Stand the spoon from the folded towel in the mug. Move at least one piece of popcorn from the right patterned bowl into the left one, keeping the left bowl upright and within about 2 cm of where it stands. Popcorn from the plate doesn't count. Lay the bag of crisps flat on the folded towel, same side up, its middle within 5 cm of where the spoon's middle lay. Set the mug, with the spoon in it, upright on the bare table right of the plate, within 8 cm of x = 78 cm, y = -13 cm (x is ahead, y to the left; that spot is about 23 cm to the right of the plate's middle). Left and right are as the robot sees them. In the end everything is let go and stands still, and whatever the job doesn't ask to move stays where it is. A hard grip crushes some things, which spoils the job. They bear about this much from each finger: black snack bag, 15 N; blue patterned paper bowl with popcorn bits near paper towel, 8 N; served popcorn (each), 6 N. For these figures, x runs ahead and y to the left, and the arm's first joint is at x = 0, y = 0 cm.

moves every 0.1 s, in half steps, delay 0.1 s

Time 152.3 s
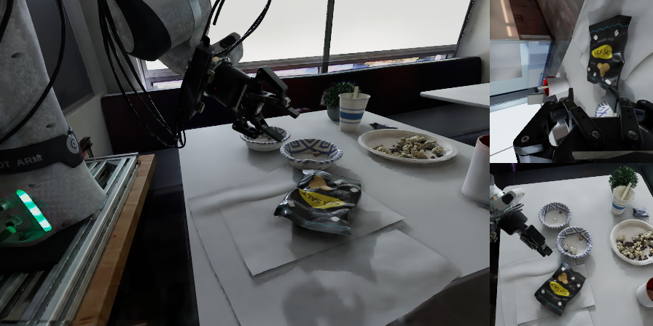C527 R521540359576550459456587524055e432403349

hold
hold
hold
hold
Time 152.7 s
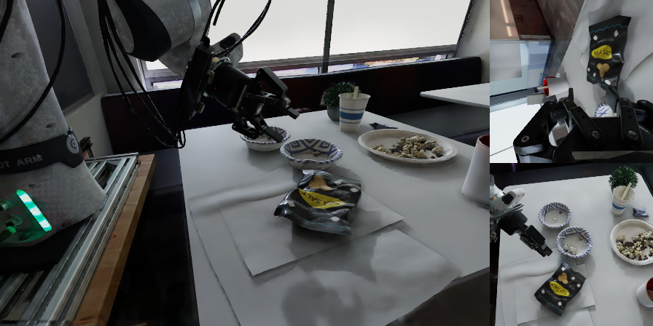C527 R521540359576550458456587524055e432403349

hold
hold
hold
hold
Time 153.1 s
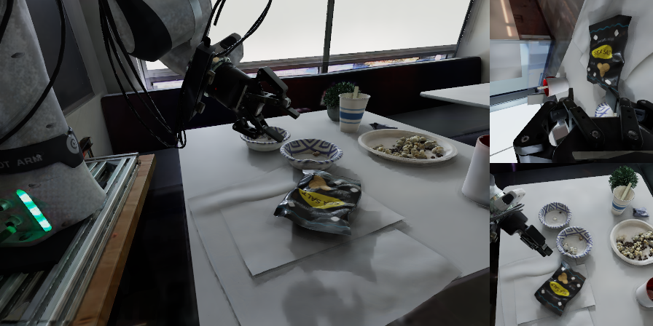C527 R521540359576550458456587524055e432403349

hold
hold
hold
hold
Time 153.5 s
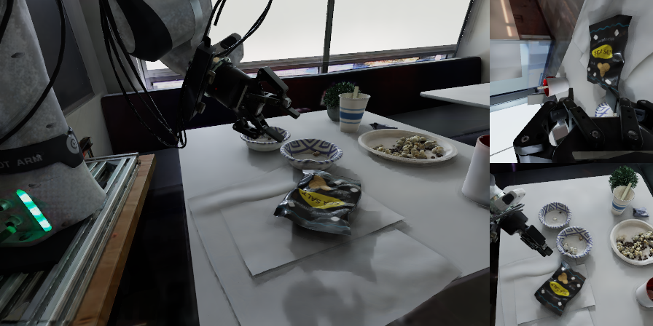C527 R521540359576550458456587524055e432403349

done
